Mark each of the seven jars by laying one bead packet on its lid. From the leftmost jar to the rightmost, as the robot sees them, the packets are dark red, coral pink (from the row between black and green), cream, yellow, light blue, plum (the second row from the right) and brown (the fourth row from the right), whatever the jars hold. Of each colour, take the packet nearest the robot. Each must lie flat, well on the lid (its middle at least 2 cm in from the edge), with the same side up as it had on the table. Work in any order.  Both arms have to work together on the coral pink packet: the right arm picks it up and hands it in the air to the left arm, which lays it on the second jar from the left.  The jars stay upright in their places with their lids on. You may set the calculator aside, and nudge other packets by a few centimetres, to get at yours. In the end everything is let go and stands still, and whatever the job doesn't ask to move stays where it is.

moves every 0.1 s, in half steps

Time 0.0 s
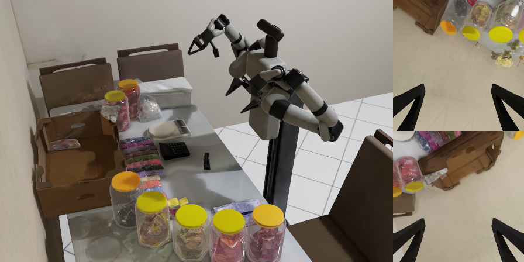C534 R491703712428562471502459409089e569731775 L537700590425561472560543433089e637732593

R489522507487502497495 L495522491512500505495
R476544514475504492495 L493542481524500509495
R459574523460506485492 L487572468537500515492
R453590525450508482492e544572466 L483584465544500519492e510572553
R448596524446512481492e536574463 L478592464550496518492e502572551
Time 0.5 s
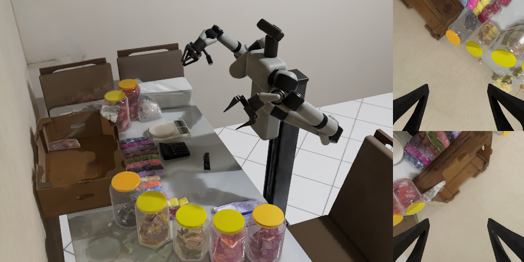C534 R482720715433559455492434425076e576741772 L534718583419559491554568450077e640742602

R447580516445514485492 L473578467549494523492
R445576509446518483492 L466576469547492521492
R446588505447518479492 L463584469550488518492
R448586503451522477492e509544471 L459578474550484515492e485544527
R449586499454524477493e503548466 L457578474551482514492e477548525
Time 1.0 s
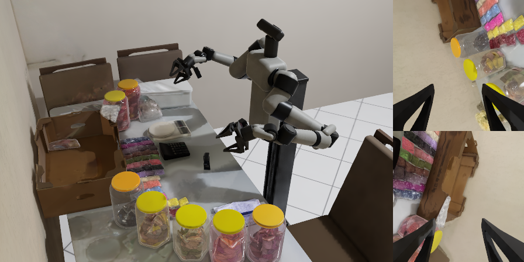C534 R469742715435546440469411465059e580751766 L524741577411545508544589492062e640752610

R449574496454528480500 L453568479548478514492
R450572492455530478500 L453568481547476513494
R455576488458532475500 L458574485548474509500
R458574485461532475500e493536465 L459574489546474507500e476538529
R460572482462534474500e491540458 L461570491545470506500e469542534
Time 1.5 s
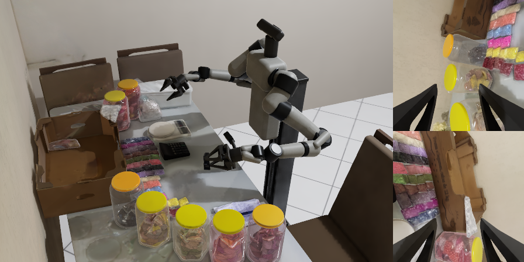C534 R458763711429540442445417511057e579760759 L512762576406535507534585541055e635760616

R461568481462536474500 L459568489546468504500
R464564480467538475500 L461566494543468502500
R468564479468538473500 L462566499543466499500
R470560477471538473500 L466564500541464495500
R471558476473540470500 L465558505541464495500
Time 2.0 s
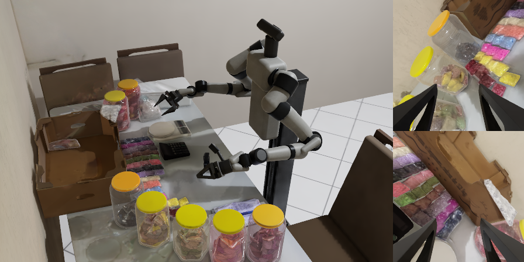C534 R451782704423545454436443552057e574768748 L503782578407537493518559579055e627768624

R475556474474540468500 L465552507538462495500e449530536
R476554472477542468500 L464552512538462492500
R479556469480542468500 L466550513536462488500
R478552464481540466500 L465552510536462485500
R481550463484540463500 L464550515536462485500
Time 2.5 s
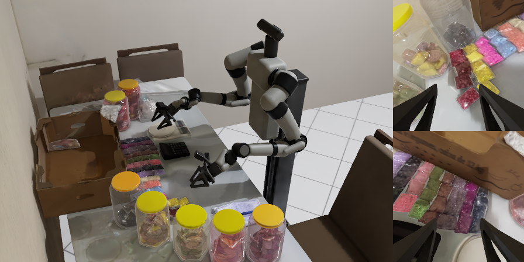C534 R447798696427563472448475582057e563773730 L495798584417552479493527596055e613774632

R481546461487540463500 L465550517535462483500
R485542456490538463500 L466548521535462480500
R489542454491538461500 L465544523534464479500
R493538458494532461500 L469544521528466479500
R495516472497516479500e461484449 L479522509513482490500e449496512
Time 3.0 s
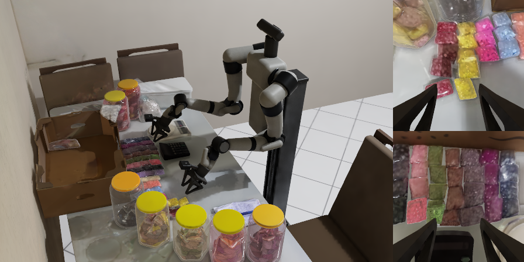C534 R445811686446583486470497595057e549772708 L488811591436572474466504594055e592776641

R494496492e487494487 L492502501504494498500e489498488
R498518496502510486500 L493522502508488491500
R501522496501510483500e476486472 L496524499506488490500e471496504
R498504493499504492500e487492481 L493508502505494497500e485498496
R496490502e498498496 L500492494e501500483
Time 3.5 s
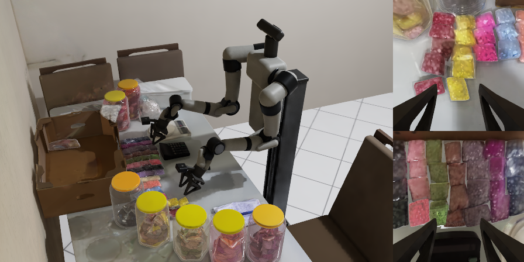C534 R444813685452587489475498597057e544769703 L486815593440576474460500592055e587775642

Re500500500 L501496493e504500480
R504520495502504486500 L501526493502490491500
R503522497502504486500e479488488 L500526494504490493500e480496502
R497504497e489494491 L499512502e494498492
R496494505e498498499 L497496497e504500483
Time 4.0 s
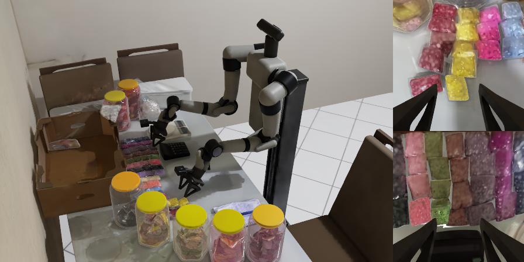C534 R445816683458590489475500597057e541768701 L486818593443578474456499590055e585775641

R500518500503506487500 L498524496502490494500
R500518500503506487500e476484485 L500524497502490494500e483496501
R498522499504502483500 L497528503505490494500
R499514502503502487500e474484494 L495512496501494498500e490498497
R497504503502502494500e485492496 L494504498e497498487
